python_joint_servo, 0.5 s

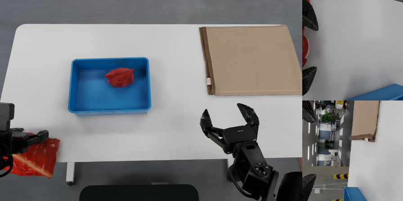R joints -44 -85 95 -135 121 17 49, 421 -243 189, 92 14 -37, -16 99 -5, 95. L joints 16 40 14 -121 56 70 16, 374 375 18, 50 -3 -87, -7 -100 0, 74. Camera 139 -8 884, 38 -3 -92, 0 -100 3
right.servo_j([-0.769, -1.476, 1.651, -2.358, 2.111, 0.301, 0.863])
right.gripper.move(0.095)
left.servo_j([0.283, 0.705, 0.246, -2.107, 0.982, 1.217, 0.275])
left.gripper.move(0.074)

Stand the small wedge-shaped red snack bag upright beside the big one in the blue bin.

left.servo_j([0.162, 0.689, 0.380, -2.173, 1.266, 1.463, 0.496])
